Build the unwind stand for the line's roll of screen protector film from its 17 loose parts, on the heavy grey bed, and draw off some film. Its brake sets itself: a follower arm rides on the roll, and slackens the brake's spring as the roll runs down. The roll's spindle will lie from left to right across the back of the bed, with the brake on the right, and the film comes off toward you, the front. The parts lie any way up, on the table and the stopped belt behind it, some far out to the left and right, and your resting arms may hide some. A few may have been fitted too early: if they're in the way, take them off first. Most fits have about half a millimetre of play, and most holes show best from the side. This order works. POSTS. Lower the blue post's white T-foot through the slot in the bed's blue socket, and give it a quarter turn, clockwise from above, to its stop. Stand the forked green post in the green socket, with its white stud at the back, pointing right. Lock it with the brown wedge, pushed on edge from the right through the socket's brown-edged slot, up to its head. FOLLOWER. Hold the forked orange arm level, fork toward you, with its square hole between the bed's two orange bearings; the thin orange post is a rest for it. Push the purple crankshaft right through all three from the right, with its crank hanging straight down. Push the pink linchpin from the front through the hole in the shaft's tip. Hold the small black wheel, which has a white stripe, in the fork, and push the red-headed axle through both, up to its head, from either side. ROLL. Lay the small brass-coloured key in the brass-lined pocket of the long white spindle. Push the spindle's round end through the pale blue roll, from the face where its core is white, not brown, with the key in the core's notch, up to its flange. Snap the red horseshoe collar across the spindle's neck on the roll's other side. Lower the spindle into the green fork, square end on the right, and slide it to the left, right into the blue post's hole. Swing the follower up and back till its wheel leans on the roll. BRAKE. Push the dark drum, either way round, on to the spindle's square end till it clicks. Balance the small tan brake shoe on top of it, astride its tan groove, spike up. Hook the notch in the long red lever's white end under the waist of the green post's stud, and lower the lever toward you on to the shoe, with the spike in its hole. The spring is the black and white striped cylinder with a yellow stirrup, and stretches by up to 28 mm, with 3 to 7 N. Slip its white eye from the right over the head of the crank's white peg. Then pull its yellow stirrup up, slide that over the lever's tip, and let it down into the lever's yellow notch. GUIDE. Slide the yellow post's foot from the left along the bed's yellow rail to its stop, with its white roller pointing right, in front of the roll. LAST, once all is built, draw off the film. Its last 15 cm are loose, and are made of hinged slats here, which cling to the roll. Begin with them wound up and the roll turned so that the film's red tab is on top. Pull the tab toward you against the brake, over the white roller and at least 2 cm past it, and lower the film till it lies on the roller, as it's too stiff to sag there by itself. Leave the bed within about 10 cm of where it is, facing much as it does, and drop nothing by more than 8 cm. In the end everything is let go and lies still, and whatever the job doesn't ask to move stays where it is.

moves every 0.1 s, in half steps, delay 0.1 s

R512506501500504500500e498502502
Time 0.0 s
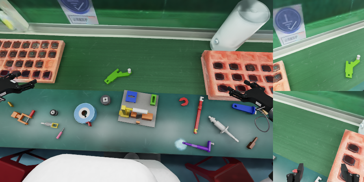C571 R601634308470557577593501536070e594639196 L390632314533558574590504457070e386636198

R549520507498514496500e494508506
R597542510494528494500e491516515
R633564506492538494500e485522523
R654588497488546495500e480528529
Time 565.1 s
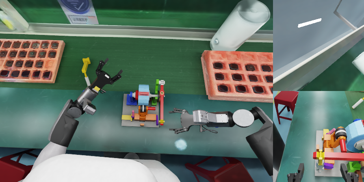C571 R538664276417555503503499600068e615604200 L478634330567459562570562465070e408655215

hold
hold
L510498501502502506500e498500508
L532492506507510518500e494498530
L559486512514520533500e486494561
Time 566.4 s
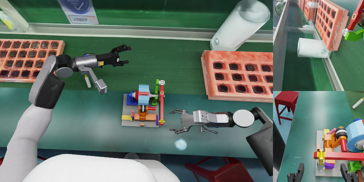C571 R538664275417555503503499600068e615604199 L491638346587531538476595479070e397639253

L436474560515490545500e483444545
L458480537508494528500e490464527
L481488517505496512500e495484512
L496498504
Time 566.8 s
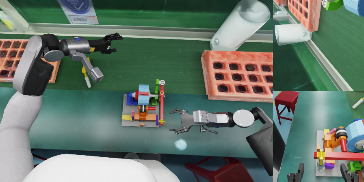C571 R538664275417555503503499600068e615604199 L480634356574549546452586484070e393629261

hold
hold
hold
L496512506500500502500e502500502
L483540521499498512500e504498506
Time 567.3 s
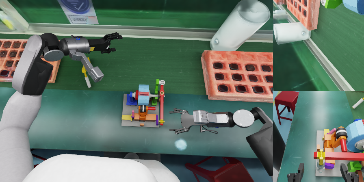C571 R538664275417555503503499600068e615604199 L479634357573550547451586484070e393629262

L464580538500496526500e509494513
L445612549498494538500e511492519
L423638551497494548500e515490523
L401650548495496556500e518488527
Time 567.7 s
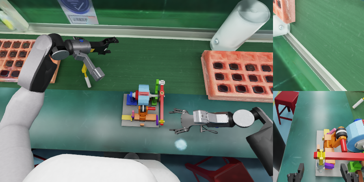C571 R538664275417555503503499600068e615604199 L470652365558565549434573482070e395628264

L380654539492500563500e520486529
L364642530488500567500e520484531
L355622519488500565500e520482529
L358596509488502561500e515484523
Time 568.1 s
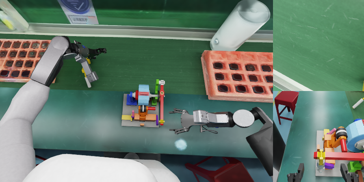C571 R538664275417555503503499600068e615604199 L443682372523586545409535479070e398625269

L370572500487502553500e513486519
L400544498490502539500e511488515
L438522498493502522500e507492510
L476508499496500508500e504496504
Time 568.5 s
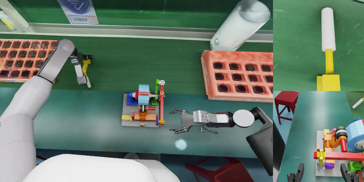C571 R538664275417555503503499600068e615604199 L419696372493592539402501479070e400623272

hold
L504498502
hold
hold
hold
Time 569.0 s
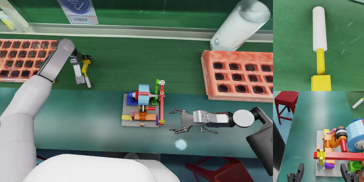C571 R538664275417555503503499600068e615604199 L417696372491592538402499479070e401623273

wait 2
L502518496e502508496
L501554488e507520492
L501566484e509524489
L499542486e506516492
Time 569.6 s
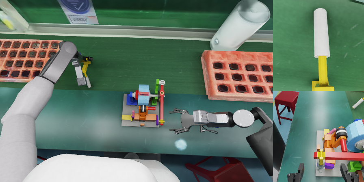C571 R538664275417555503503499600068e615604199 L417701371491592538402499479070e402624272

L500512494
hold
hold
hold
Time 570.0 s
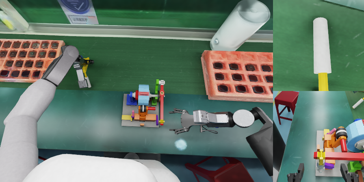C571 R538664275417555503503499600068e615604199 L418705370491592537402499479070e402626272

hold
L498502502500500502470
L496506504500500502470
L500508504500500500480
L500508504
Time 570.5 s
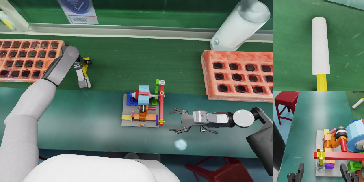C571 R538664275417555503503499600068e615604199 L417706370490592538402499479042e403626272

L500508504
L500508504
L500508504500500500489
L500508504500500500489
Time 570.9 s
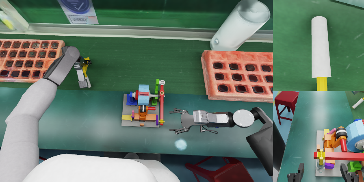C571 R538664275417555503503499600068e615604199 L417707371491592537402499479038e404626272

L500506504500500500492
L502504504
hold
hold
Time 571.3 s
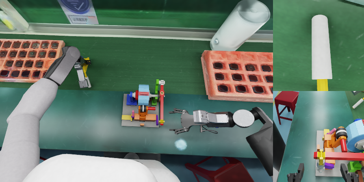C571 R538664275417555503503499600068e615604199 L417708371491592538402499478029e405626273

hold
hold
L502500500500500500478
L502500500500500500478
L502500500500500500487
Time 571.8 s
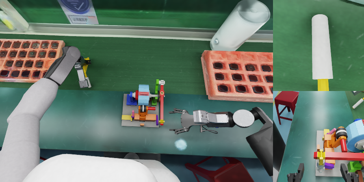C571 R538664275417555503503499600068e615604199 L417708372491592538402499479020e405626273

L500500500500500500488
L500500500500500500488
L500500500500500500488
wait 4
L500460500
L500420500
L500432508
L498470508
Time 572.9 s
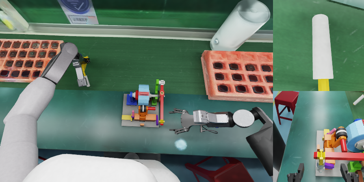C571 R538664275417555503503499600068e615604199 L417700371490592537402498479020e403625272

hold
hold
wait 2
L502498500502500498490e498502496
L512500499504496494490e494504492
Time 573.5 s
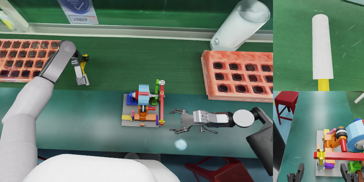C571 R538664275417555503503499600068e615604199 L417698371491592538402499479020e402624272

L526502498507492486490e489508487
L540500496509488479490e485512479
L547500489510482471490e480516471
L555496483510478467490e476518465
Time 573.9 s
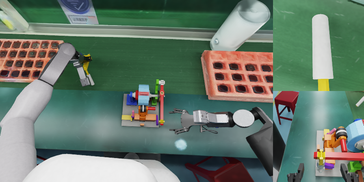C571 R538664275417555503503499600068e615604199 L424698371499591542405512472020e399626269

L554492473508474463490e471520460
L558488462504472460490e469518454
L555484453499468458490e467516450
L552484441495464456490e465514446
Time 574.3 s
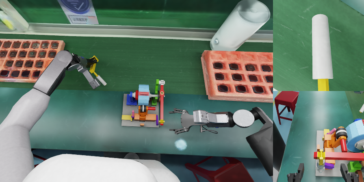C571 R538664275417555503503499600068e615604199 L436696365515587547420539455020e394629261

L552484427489462457490e464510442
L549486411483464459490e464506442
L550484399478464461490e466502442
L547486387470466464490e467498444
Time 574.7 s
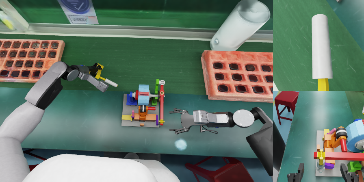C571 R538664275417555503503499600068e615604199 L447692350529584546451554432020e387631250

L549488377464470466490e469494446
L546488369462472470490e471490448
L546488363458476474490e473488452
L544486359457482481490e475486457
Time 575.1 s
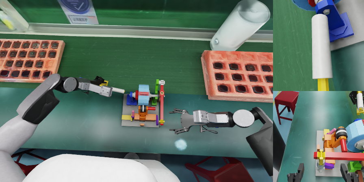C571 R538664275417555503503499600068e615604199 L457689325541586530481541411020e381630240

L538484363459486484490e478484461
L534482372461488488490e480484465
L527484384465490492490e484486473
L522484404472494494490e489488479
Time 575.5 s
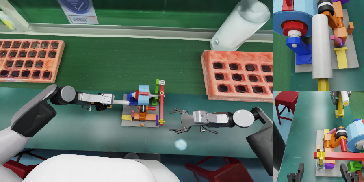C571 R538664275417555503503499600068e615604199 L465686298548587509495514401020e377627233

L516488427478498495490e491490485
L507492457488498499490e495494490
L503496484e498496496
hold
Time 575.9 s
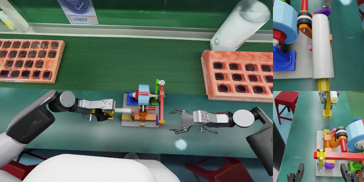C571 R538664275417555503503499600068e615604199 L468684285550587499497501400020e375625230

hold
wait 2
L512524501e506510506
L536566502e523530515
L544576497e529538518
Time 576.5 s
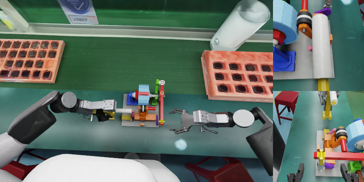C571 R538664275417555503503499600068e615604199 L470687286550587500498501400020e376626231

L530542492e517522509
L510510497
hold
hold
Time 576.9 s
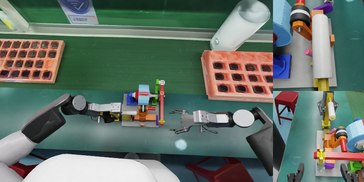C571 R538664275417555503503499600068e615604199 L474694285550587499497500400020e379630233

hold
L504500502
L508500504502502498490
L508500502
L508502502
L508502502
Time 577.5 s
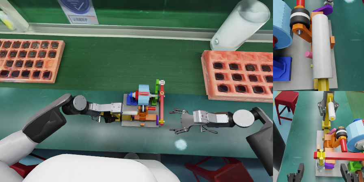C571 R538664275417555503503499600068e615604199 L475694285551586499496501400020e380631233

L510500499
L510500499
L508500500
L506500500
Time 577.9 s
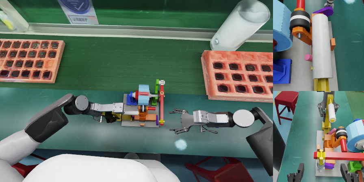C571 R538664275417555503503499600068e615604199 L477694285551586499496501400020e380632234

L506500500
L506500500
L508500500
L508500500
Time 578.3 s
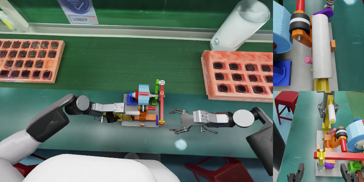C571 R538664275417555503503499600068e615604199 L478694285551586499496501400020e381633234

L506500500
L506500500
L508502500
L510502499
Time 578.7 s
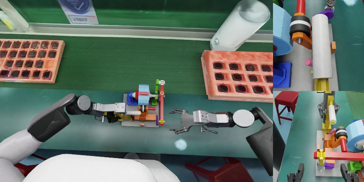C571 R538664275417555503503499600068e615604199 L479694285551586499497501400020e382633235

L512502499
L500500500
L500500500
hold
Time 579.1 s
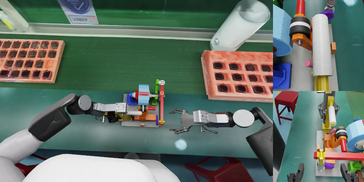C571 R538664275417555503503499600068e615604199 L480694285550586499496501400020e382634235

hold
L506500500
L510500499
L514500499
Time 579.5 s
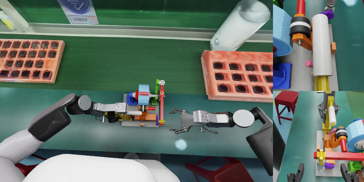C571 R538664275417555503503499600068e615604199 L480694285550586499497501400020e382634235

L518494497500500502490
L520494497
L516494497
L516496497
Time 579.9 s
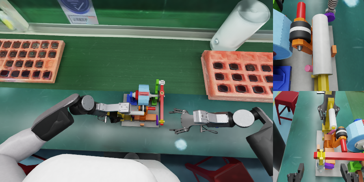C571 R538664275417555503503499600068e615604199 L482694285549587499497501400020e384635237

L518496497
L520498499502502500490
L520498499
L522494497504502500490
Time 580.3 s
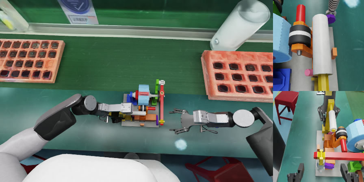C571 R538664275417555503503499600068e615604199 L484694285548588500497501400020e385636238

L500500500500500500490
L500500500500500500490
hold
hold
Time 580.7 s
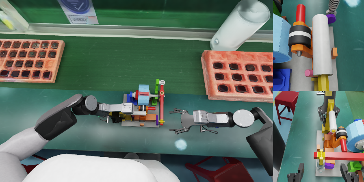C571 R538664275417555503503499600068e615604199 L484694285547588500498501400020e385636238

hold
L508500500
L512500499
L516498499
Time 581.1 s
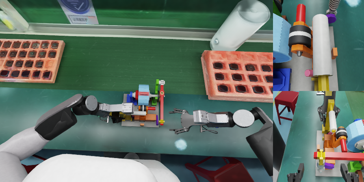C571 R538664275417555503503499600068e615604199 L484694285547589500498501400020e386636239

L500500500500500500490
hold
hold
hold
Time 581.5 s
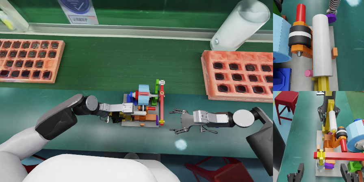C571 R538664275417555503503499600068e615604199 L484694285546589500498501400020e386636239

L498500500
L496500500
L494500500
L494500500
L494500500
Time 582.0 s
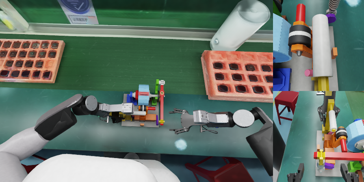C571 R538664275417555503503499600068e615604199 L484694285547588500498501400020e385636238

L494500500
L496500500
hold
hold
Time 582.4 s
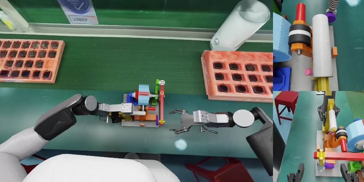C571 R538664275417555503503499600068e615604199 L483694285547588500498501400020e385636238

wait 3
L498502500500502494490
L498502500499504486490
L496504500499502490490
L496504500
hold
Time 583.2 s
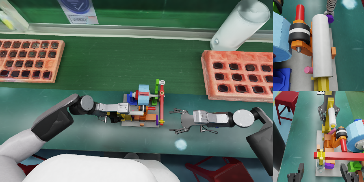C571 R538664275417555503503499600068e615604199 L483694285552586499496501400020e384635236

hold
L504502500
L508502500
L512502499
L514502499
L514502499
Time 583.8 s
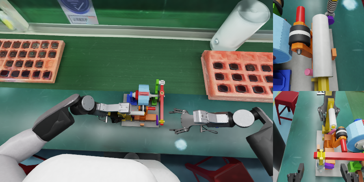C571 R538664275417555503503499600068e615604199 L484694285552586499496501400020e384636236

L514502499
L514502499
L514502499
L512500499498500502490
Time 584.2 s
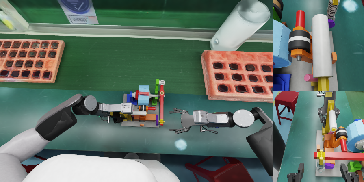C571 R538664275417555503503499600068e615604199 L486694285552586499496501400020e386637237

L512500499
L510500499
L510500497500500502490
L510500497
